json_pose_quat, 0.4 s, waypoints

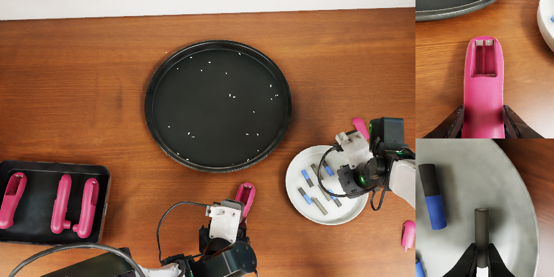R 290 -258 18, 21 7 -98, 36 -93 1, 9. L 192 3 34, 70 -34 -62, -27 -94 22, 31. Camera 29 37 925, 37 3 -93, 0 -100 -3
{"right": {"position": [0.290, -0.258, 0.018], "rotation": [0.017, -0.977, -0.183, -0.110], "gripper": 0.009}, "left": {"position": [0.192, 0.003, 0.034], "rotation": [0.157, 0.897, -0.078, 0.405], "gripper": 0.031}}

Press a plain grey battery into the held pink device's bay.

{"right": {"position": [0.300, -0.245, 0.068], "rotation": [0.004, -0.989, -0.099, -0.111], "gripper": 0.000}, "left": {"gripper": 0.018}}
